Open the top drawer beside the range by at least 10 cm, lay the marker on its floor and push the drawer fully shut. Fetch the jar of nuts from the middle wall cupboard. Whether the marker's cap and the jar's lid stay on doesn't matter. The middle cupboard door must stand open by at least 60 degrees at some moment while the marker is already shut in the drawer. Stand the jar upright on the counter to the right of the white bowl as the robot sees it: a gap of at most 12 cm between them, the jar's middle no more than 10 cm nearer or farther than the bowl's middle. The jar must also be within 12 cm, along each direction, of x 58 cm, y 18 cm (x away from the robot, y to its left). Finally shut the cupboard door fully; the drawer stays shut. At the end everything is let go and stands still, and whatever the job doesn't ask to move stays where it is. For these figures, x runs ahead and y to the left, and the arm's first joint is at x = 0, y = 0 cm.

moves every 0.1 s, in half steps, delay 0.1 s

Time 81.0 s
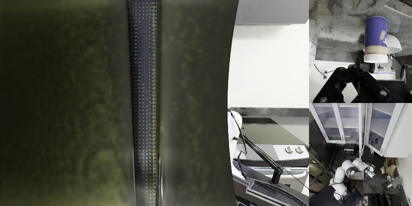C520 R489655551421551467540503409055e560538489

R526334476492484500487
R526338476492484500476
R526340480492484498485
R524342484492484498476
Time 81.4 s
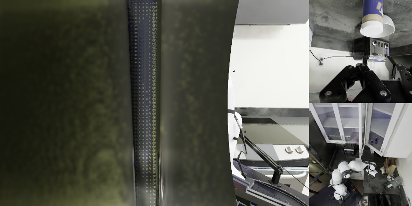C520 R492634550423551462546503411036e570531483

R522342486492482496483
R518344480492484496482
R516346476494486494491
R510350464494488494487
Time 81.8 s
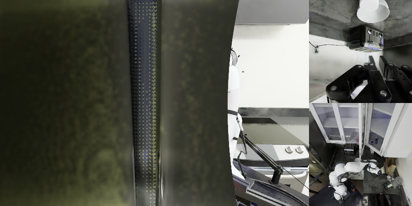C520 R494610550425550457551503414009e579526476

R506350456494490494495
R502354446494494494493
R500358442494494494500
R500388436494496494500
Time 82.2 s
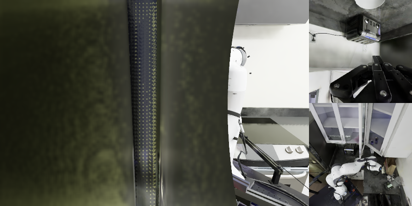C520 R494587546426550455553503415001e587523469

R498416434494496494500
R498456438494496494500
R498486440494496492500
R498508444494498492498
